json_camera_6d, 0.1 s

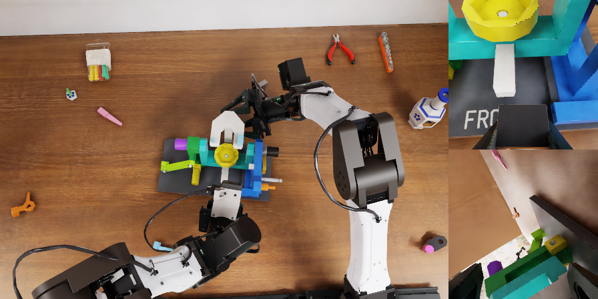R 14 -69 913, -95 23 23, 32 66 68, 63. L 8 112 875, 13 -54 83, 99 14 -7, 30. Camera 906, 1 -36 -93
{"right": {"position": [0.014, -0.069, 0.913], "rotation": [-0.004, -0.714, 0.700, 0.324, 0.662, 0.676], "gripper": 0.063}, "left": {"position": [0.008, 0.112, 0.875], "rotation": [0.080, -0.830, -0.552, 0.988, 0.139, -0.066], "gripper": 0.030}}

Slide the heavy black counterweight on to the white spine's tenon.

{"right": {"position": [0.014, -0.069, 0.913], "rotation": [-0.002, -0.714, 0.700, 0.326, 0.662, 0.675], "gripper": 0.064}, "left": {"position": [-0.003, 0.107, 0.874], "rotation": [0.068, -0.808, -0.585, 0.995, 0.095, -0.016], "gripper": 0.016}}
